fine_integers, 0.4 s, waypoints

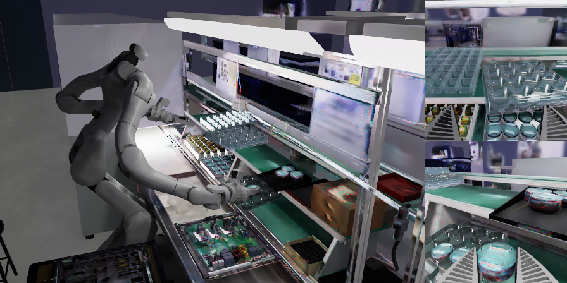R 437 -359 154, 79 54 -30, 56 -83 0, 53. L 345 262 304, 94 1 -34, 1 -100 0, 119. Camera -308 -1707 937, 36 87 -34, 93 -38 0
43716,-35923,15414,-21823,-6765,-16065,5275,34492,26150,30402,-25733,-78,-17972,11889

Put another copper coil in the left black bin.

41347,-43168,21163,-22521,-5569,-16607,3044,34492,26150,30402,-25733,-78,-17972,11889
